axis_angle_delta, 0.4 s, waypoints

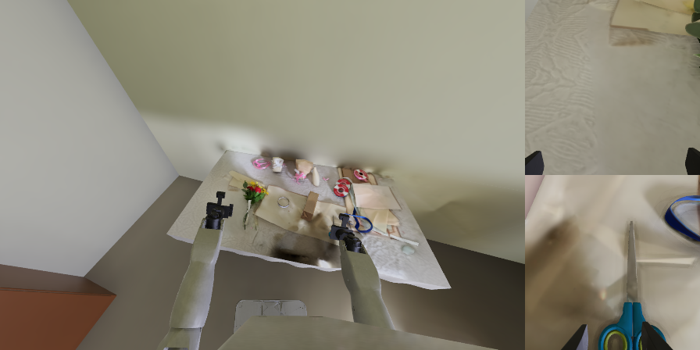R 484 -354 85, 65 -17 -74, -22 -97 2, 33. L 585 295 160, 76 10 -64, -2 -99 -17, 89. Base. Camera 158 60 909, 66 0 -75, 1 -100 0

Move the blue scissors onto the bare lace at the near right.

right position: -2.0 -0.6 -2.2; rotation: 0.59 0.51 -0.63 3.4; gripper: 3.3
left rotation: -0.12 0.16 -0.98 0.1
base: 0.0 0.0 0.0
